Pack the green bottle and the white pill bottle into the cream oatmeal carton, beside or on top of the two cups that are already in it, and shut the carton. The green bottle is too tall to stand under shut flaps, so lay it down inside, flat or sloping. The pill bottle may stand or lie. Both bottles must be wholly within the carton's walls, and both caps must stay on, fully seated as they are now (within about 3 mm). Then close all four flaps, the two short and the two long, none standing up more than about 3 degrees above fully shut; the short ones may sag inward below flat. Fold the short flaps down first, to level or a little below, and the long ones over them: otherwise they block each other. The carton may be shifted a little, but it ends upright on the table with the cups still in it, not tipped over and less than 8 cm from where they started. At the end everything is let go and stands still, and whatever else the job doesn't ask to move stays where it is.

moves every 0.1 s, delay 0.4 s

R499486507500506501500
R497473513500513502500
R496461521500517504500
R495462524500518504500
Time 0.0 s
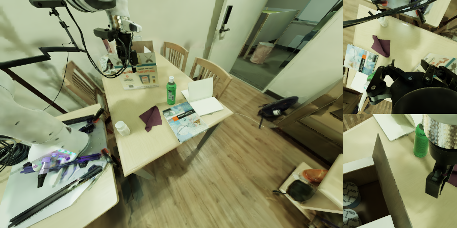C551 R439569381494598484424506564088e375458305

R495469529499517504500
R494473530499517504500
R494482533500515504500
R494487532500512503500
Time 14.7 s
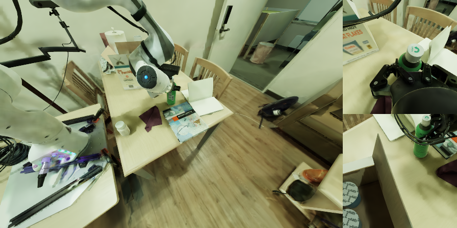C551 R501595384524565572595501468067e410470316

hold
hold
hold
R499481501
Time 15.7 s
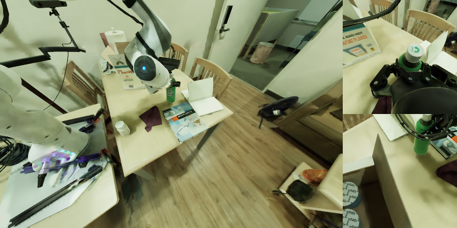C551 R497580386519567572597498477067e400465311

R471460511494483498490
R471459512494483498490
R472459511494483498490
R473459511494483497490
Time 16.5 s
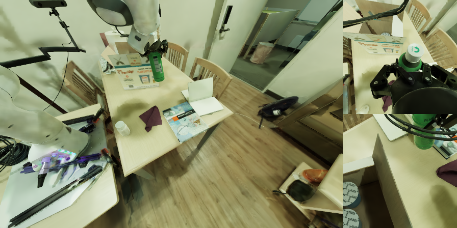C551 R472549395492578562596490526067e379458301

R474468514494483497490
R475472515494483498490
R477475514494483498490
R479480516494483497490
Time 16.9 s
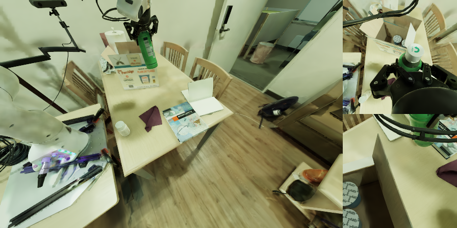C551 R460533400480584551585489551067e375458300

R478484517494483497490
R478487517494483497490
R479489518494483498490
R479493519494483498490
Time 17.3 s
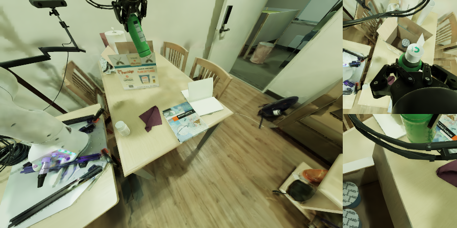C551 R448524406473589537569491572067e376458302

R479495520494483497490
R480498520494483497490
R480499519494482497490
R481500520494482497490
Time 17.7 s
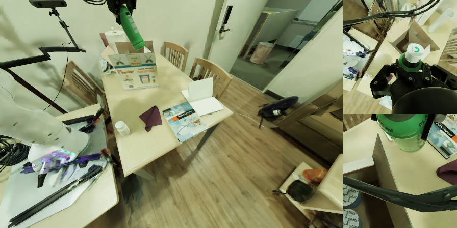C551 R436520413469593519545497589067e380459308

R480500520494483497490
R479500520494483497490
R481500520494483497490
R491500513496490499490
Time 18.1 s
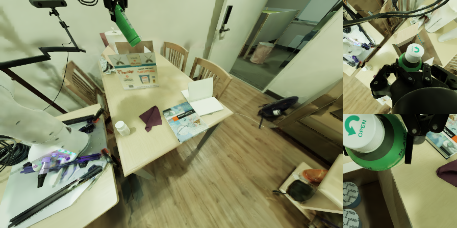C551 R427520420470595505523502597067e384461315

R493500511497492499490
R493500509497490499490
R487501513496489498490
R493501511497493499490
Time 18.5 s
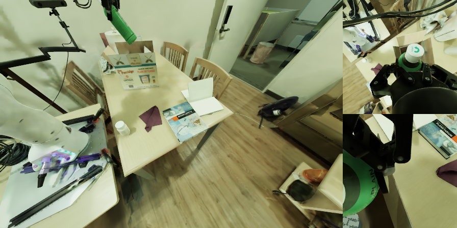C551 R418522427474596491502510599067e388465325

R500501507498496499490
R499500505499495500490
R495502507499495500490
R497502506499496499490
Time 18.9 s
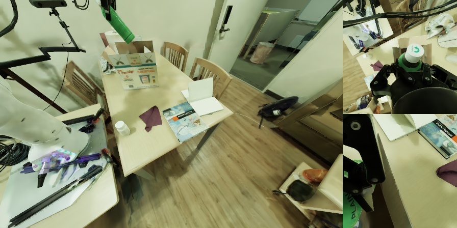C551 R414523431478596483489515598067e391468331

R499502505499496499490
R497501505499496500490
R497501506498496500490
R500500503
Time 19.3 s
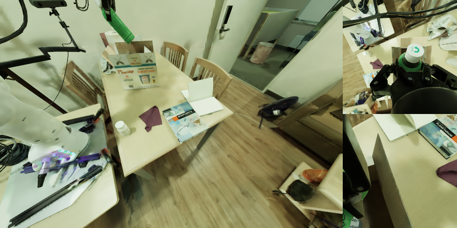C551 R413524433481596480483517597067e392470335

R501499502
R502498500
R501498500
hold
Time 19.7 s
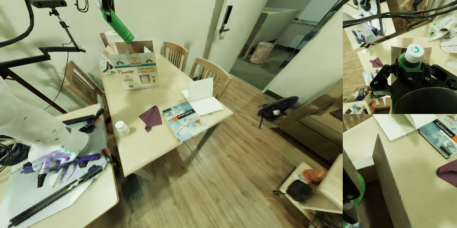C551 R412525435482596477479519596067e392472337

hold
R502514500
R502530500
R502539500501501500490
R501535500
R502531499502500499490
R502533499
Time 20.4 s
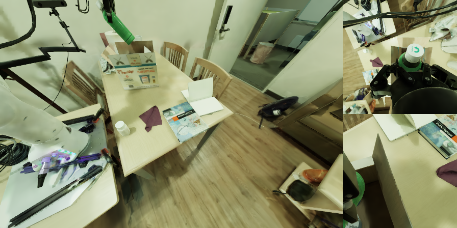C551 R412530435482596477479519596067e392472337

R504536500
R506534500
R507533501
R510533501501501499490
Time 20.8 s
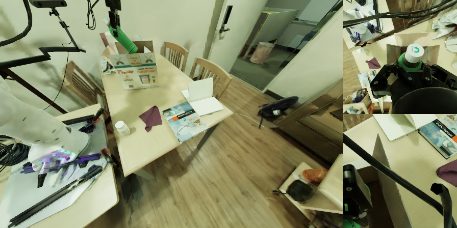C551 R413547434482596479479518596067e393471336

R514532501
R516530501
R516530502
R517531503
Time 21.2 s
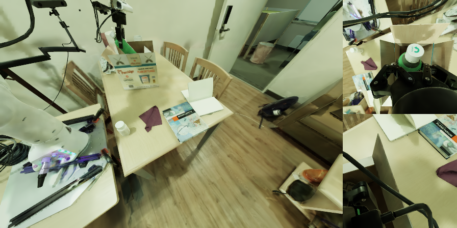C551 R415560435482596479480517596067e394472337

R517530502
R514531501
R510532500
R508533500
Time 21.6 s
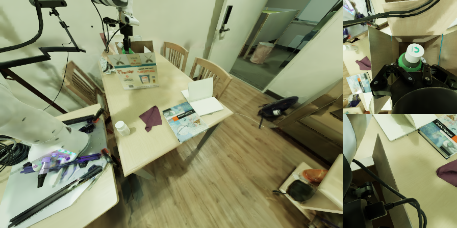C551 R422573435483596479480517597067e398475339

R507534499
R505534499
R503524499
R498517499
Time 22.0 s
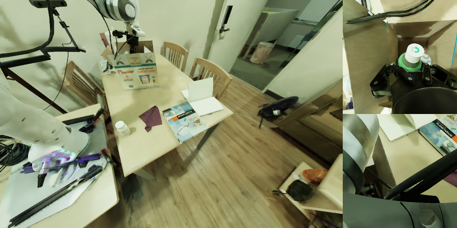C551 R427588435483596479480517597067e402480343

R493512499
R486513497
R484512497
R484510497
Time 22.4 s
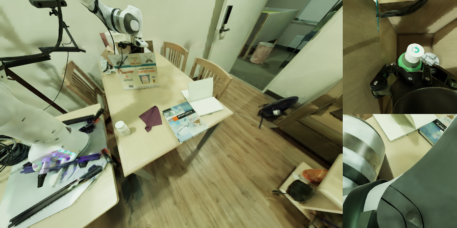C551 R428597435483596480480517597067e403483345

R483513496
R481516496
R483517497
R487518498
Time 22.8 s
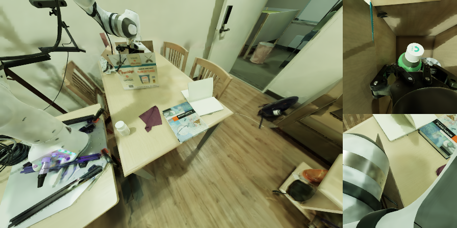C551 R423601434483596480480517597067e402482346

R491518498
R496514500
R501514500
R503515501
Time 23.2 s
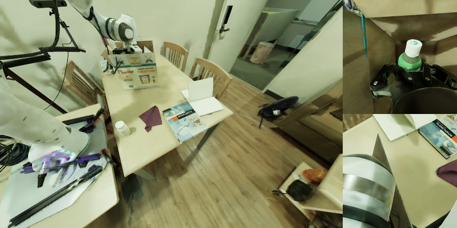C551 R415607432483596479480518596068e401482346

R503516500
R503513500
R504511500
R503510500
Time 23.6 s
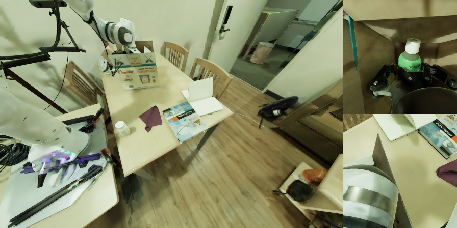C551 R414611432482596479480517597068e401483347

R502511500
R503512500
R503509500500499500514
R503506500500499500510
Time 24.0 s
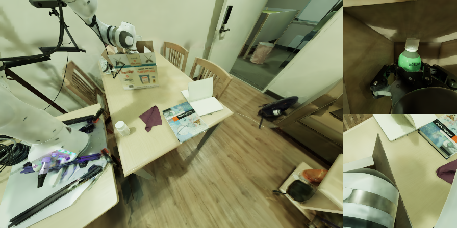C551 R414613432482596479480517597067e402485348

R502503500500500499510
R501502500500500499506
R499503499
R500502499
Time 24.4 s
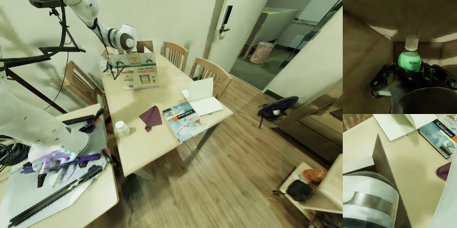C551 R414616432483596479480517596071e402486349

hold
hold
hold
hold
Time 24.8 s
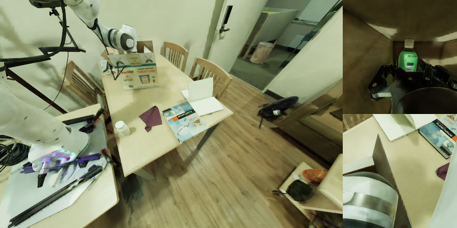C551 R415616432483596479480517596077e402486349

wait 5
R500482501
R500464502
R499449501501500500500
R498449501
R498450502503500498500
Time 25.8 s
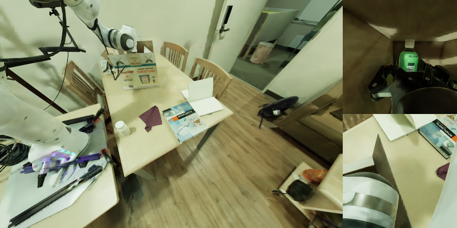C551 R415615433484597480480517596077e401484348

R497446504505501496500
R496442503506501494500
R496444501505501495500
R498446503505501495500
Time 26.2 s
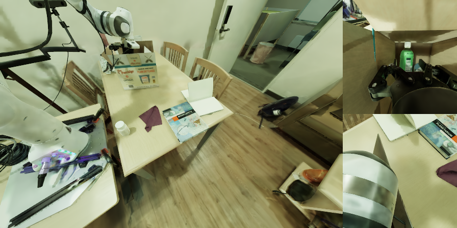C551 R415594434486597482480515597077e396476341

R498446503505500495500
R499451493503500498500
R500457483500500501500
R503476473499499504500
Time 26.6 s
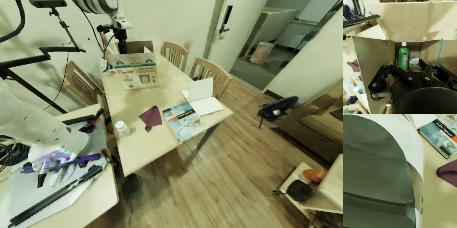C551 R414569437494599492483507598077e389468331

R502489468499498505500
R501497465500499505500
R501495465500499506500
R500494464500498507500
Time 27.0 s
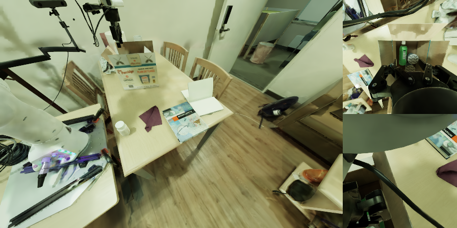C551 R415551429494600494482505598077e382462321

R500496465499497508500
R500498466500497509500
R500499465499497510500
R501499465499497510500
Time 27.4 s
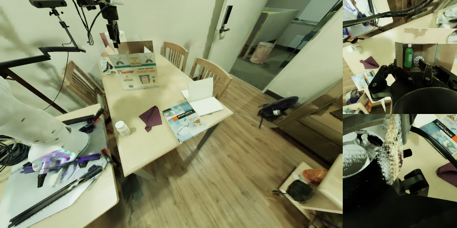C551 R415549416486599493480504598077e378460313

R502503467500498507500
R503508468500498505500
R503511467500498505500
R504512469500499504500
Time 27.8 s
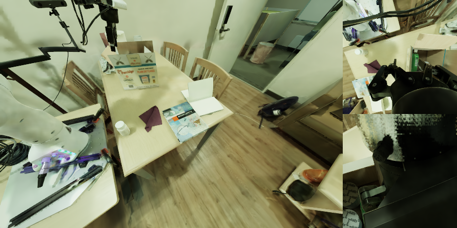C551 R417549401474596490475503597077e375458307

R506513469
R505514469500499502500
R506515470
R508515470
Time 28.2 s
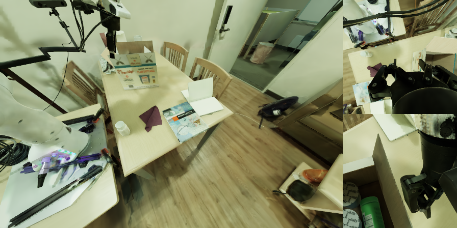C551 R419553388467594489473502596077e373458302

R508516470
R507516470
R508517471
R508517471
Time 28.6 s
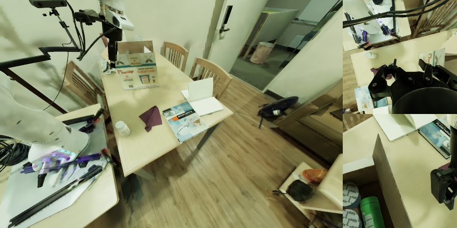C551 R422560375466593489473501596077e371457299

R507516471501500501500
R507516471
R508516471
R508517471
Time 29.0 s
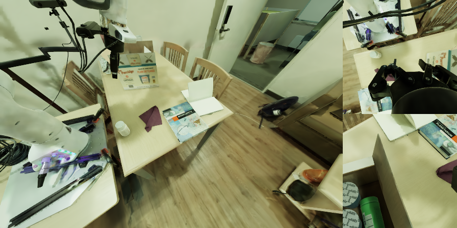C551 R426567363466593489473501596077e369457296

R508517471
R508517471
R508517471
R508517471
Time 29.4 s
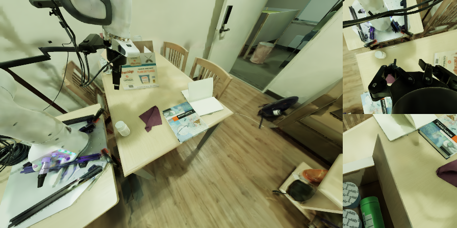C551 R430575349465593490473500596077e368457294

R509517471
R509517471
R509517472
R507516474
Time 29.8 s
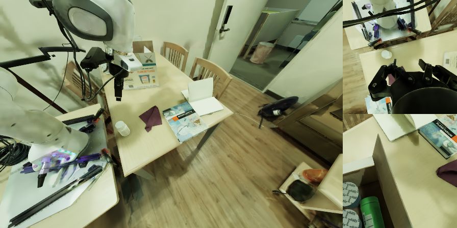C551 R433581338465593490473500596077e369457293

R505510483
R504507487
R504507488
R504509486
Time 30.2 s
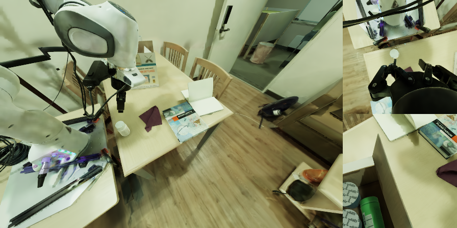C551 R437589326465593490473500596077e371457293

R504508488
R503504492
R503504493
R502504493
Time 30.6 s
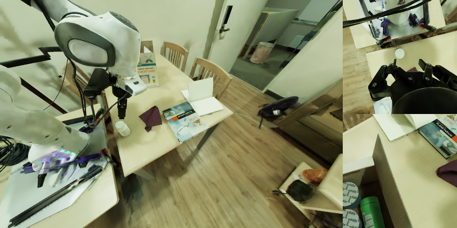C551 R438592321465593490473500596077e373457293

R502504493
R502504493
R502503494
R501502497
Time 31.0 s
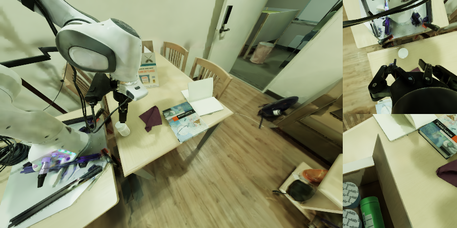C551 R439593318465593490473500596077e374457294

hold
hold
hold
R495514499
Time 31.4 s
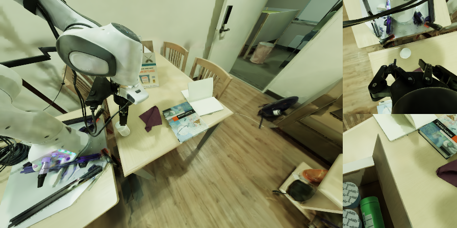C551 R439594316465593490473500596077e376457294

R489528498
R488534498
R490530499
R490527499
R490526498
R492524499
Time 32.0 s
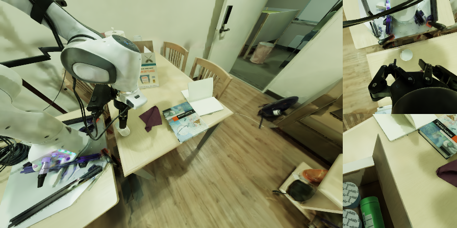C551 R436603315465593489472501596077e379458296

R494517500
R494515500
R497508500500500500460
R500502500500500500460
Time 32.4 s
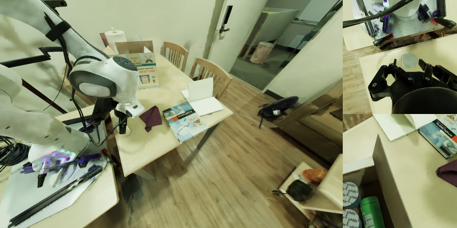C551 R432614314465593489472501596077e386459299

R501499501500500500460
R500499500500500500460
R499499500500500500460
R499499500500500500460
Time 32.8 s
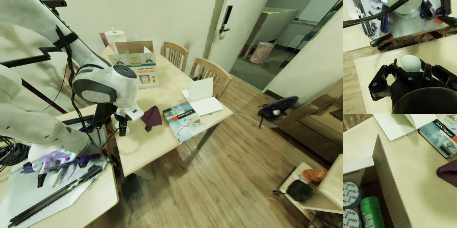C551 R431618314465593489472501596066e390460301

R500499500500500500460
R500500500500500500460
hold
hold
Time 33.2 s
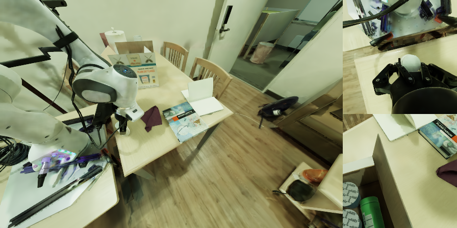C551 R431617314465593489472501596052e389460301

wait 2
R506482504
R511464509500502500490
R509450523500507501490
R502453532500510501490
R498459541500511500490
R497459541500513500490
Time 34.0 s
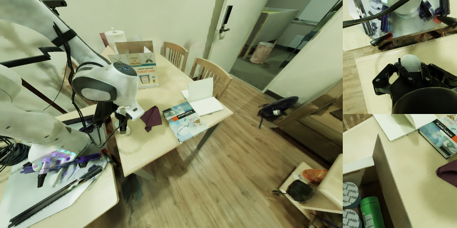C551 R433611316465593490474501596052e385459299

R496457541500513501490
R497457541501513501490
R497458542500513500490
R496458540500513500490
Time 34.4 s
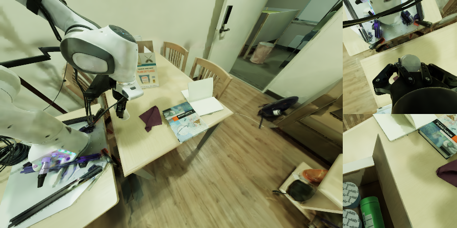C551 R433589333464593496493501600052e371457293

R496458541500512501490
R498458541501512501490
R498459541501513500490
R497458541500513500490
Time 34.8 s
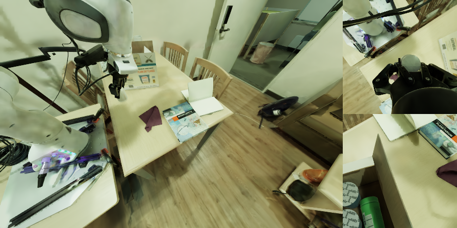C551 R431574348464593502510501599052e365458291

R496460540500512500490
R498463540500512501490
R499471536501512501490
R499476534501511501490
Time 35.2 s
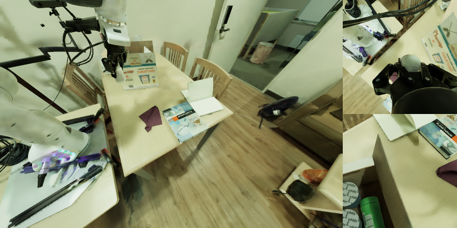C551 R430556366466593510529501596052e362458291

R499480533500511500490
R499483533500511500490
R500485534501511500490
R501488534501511501490
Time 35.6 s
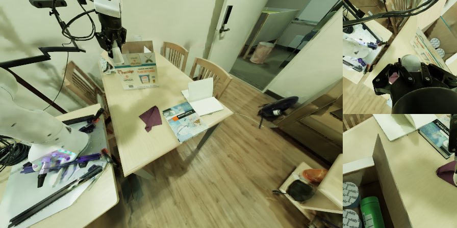C551 R429543381467593516546501589052e363458293

R500490535500512500490
R500491536500512500490
R500494536501513500490
R501496536501513500490
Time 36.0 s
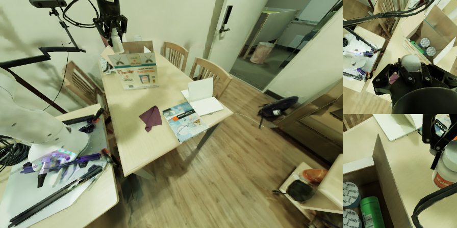C551 R428536395470593521560501580052e364458296

R501501537501513500490
R500502537500513500490
R501504536500513500490
R502505536500513500490
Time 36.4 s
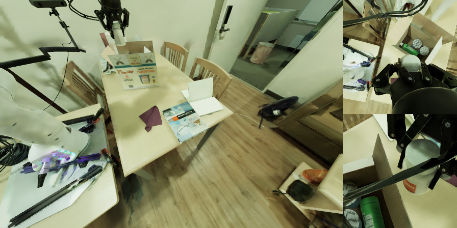C551 R428533409475593527574501567052e368458300

R502507537501514500490
R502507536501513499490
R502506535500513499490
R502506535500512500490
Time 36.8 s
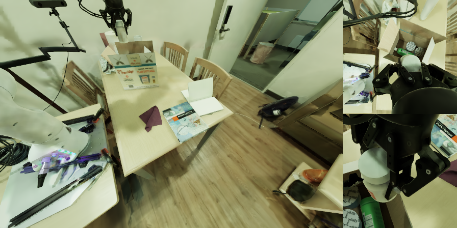C551 R427535426481593531588501548052e373458306

R502506533500511500490
R502506528500509500490
R501503522500507499490
R501501513500504499490
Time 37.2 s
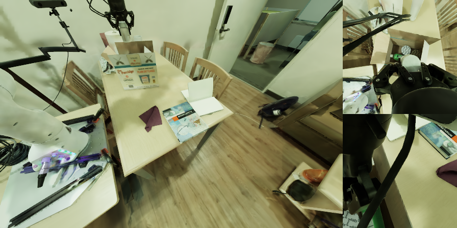C551 R427538439487593534594501533052e377459312

R502502510500502500490
R502502511501502500490
R502502513
R500502511500502500490
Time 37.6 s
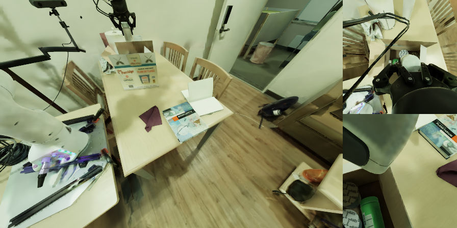C551 R427540448491593535597501523052e382461317

R500501508
R501501508500502500490
R501502508
R500501509
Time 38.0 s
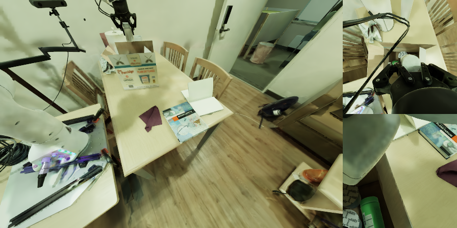C551 R428541452492593535598501520052e385462319

R501501506
R501500503
hold
hold
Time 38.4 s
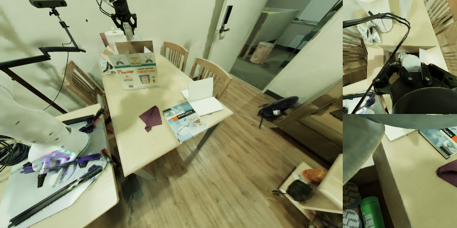C551 R427541455492593535598501519052e386463321

hold
R500515502
R500530504
R500537505501501499490
R501533505
R499531503
